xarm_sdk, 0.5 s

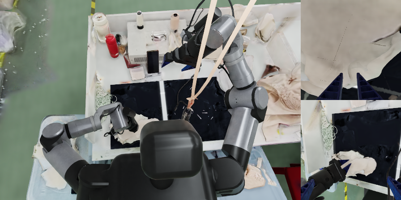R 462 -100 421, 17 47 -86, 3 -88 -48, 103. L 339 104 60, 16 -15 -98, 87 48 7, 22. Camera -27 24 1214, 40 -2 -92, -8 -100 -2
right.set_servo_cartesian([462.1, -100.5, 420.8, -151.2, -9.3, -2.9])
right.set_gripper_position(850)
left.set_servo_cartesian([338.8, 103.8, 60.5, 176.0, 11.9, 118.2])
left.set_gripper_position(183)

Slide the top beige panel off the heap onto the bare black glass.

right.set_servo_cartesian([462.1, -100.3, 421.0, -151.2, -9.3, -2.9])
left.set_servo_cartesian([339.1, 101.0, 50.9, 176.2, 12.0, 118.1])
left.set_gripper_position(175)
